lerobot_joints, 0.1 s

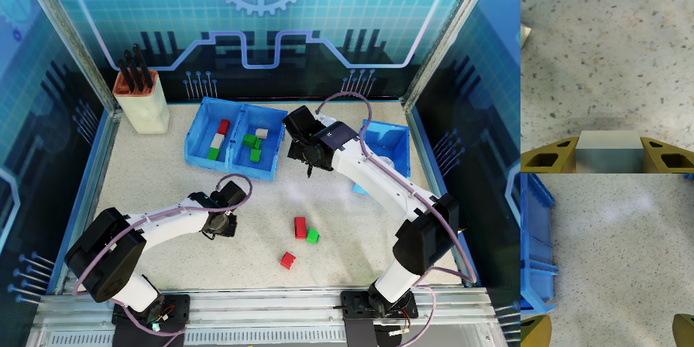R joints 36 98 92 -60 25 50, 363 -134 212, 53 -13 -84, -32 -95 -6, 72. L joints -43 91 47 -34 -8 -31, 226 123 29, 24 -4 -97, -21 -98 -1, 31. Camera -118 22 918, 51 -2 -86, -2 -100 1
{"right_j1.pos": 35.6, "right_j2.pos": 98.1, "right_j3.pos": 92.0, "right_j4.pos": -60.4, "right_j5.pos": 24.7, "right_j6.pos": 49.6, "right_grip.pos": 75, "left_j1.pos": -43.1, "left_j2.pos": 90.6, "left_j3.pos": 47.1, "left_j4.pos": -34.4, "left_j5.pos": -7.5, "left_j6.pos": -30.8, "left_grip.pos": 32}

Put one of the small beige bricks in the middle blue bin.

{"right_j1.pos": 32.9, "right_j2.pos": 92.4, "right_j3.pos": 87.4, "right_j4.pos": -63.2, "right_j5.pos": 22.5, "right_j6.pos": 48.4, "right_grip.pos": 75, "left_j1.pos": -42.4, "left_j2.pos": 91.0, "left_j3.pos": 52.6, "left_j4.pos": -39.9, "left_j5.pos": -6.5, "left_j6.pos": -29.3, "left_grip.pos": 0}
